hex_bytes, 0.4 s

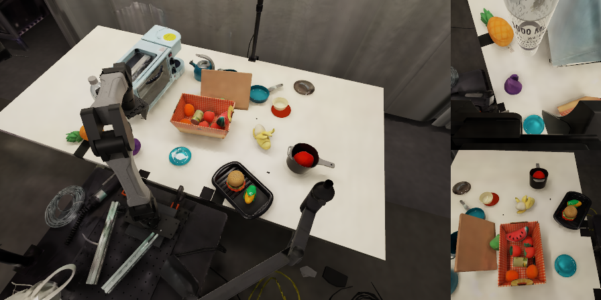R -354 755 610, -25 96 13, 55 3 83, 74. Camera 918, 0 84 54, 100 0 0

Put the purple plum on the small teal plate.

8786AA8E08977885E2000
